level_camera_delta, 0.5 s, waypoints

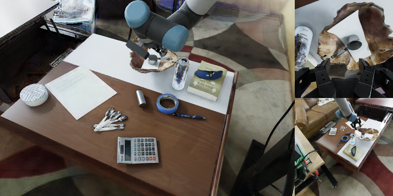R 52 517 713, 26 82 51, -77 -14 62, 58. Camera 691, 2 76 65, 100 -3 0

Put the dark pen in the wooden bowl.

R600389361476565544501
